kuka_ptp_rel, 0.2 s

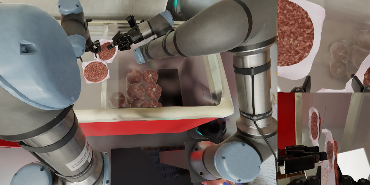R joints -65 -141 -98 -7 155 26, 560 82 31, -23 90 -38, 9 -37 -92, 26. L joints -87 -112 -115 -43 91 -12, 531 198 -2, -1 1 -100, 25 -97 -1, 70. Camera 56 41 722, 35 -10 -93, -10 -99 7

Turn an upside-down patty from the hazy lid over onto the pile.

R: PTP_REL {A1 0.13, A2 -0.09, A3 0.02, A4 0.33, A5 -0.06, A6 0.28}
R: GRIP(25.6)
L: GRIP(70.2)
